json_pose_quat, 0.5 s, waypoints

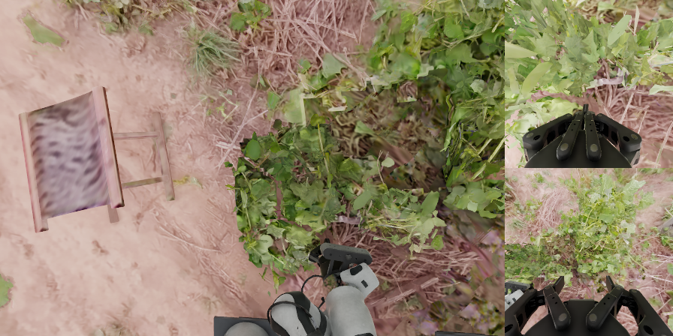R 348 -357 520, 47 -3 -88, 1 -100 4, 90. L 286 72 63, 38 11 -92, -17 -97 -18, 0. Camera 506 139 1033, 0 16 -99, 0 -99 -16
{"right": {"position": [0.348, -0.357, 0.520], "rotation": [0.017, 0.970, 0.011, 0.243], "gripper": 0.090}, "left": {"position": [0.286, 0.072, 0.063], "rotation": [0.075, -0.974, 0.102, -0.187], "gripper": 0.000}}

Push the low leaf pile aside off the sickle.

{"left": {"position": [0.369, 0.082, 0.071], "rotation": [0.048, -0.967, 0.051, -0.245]}}
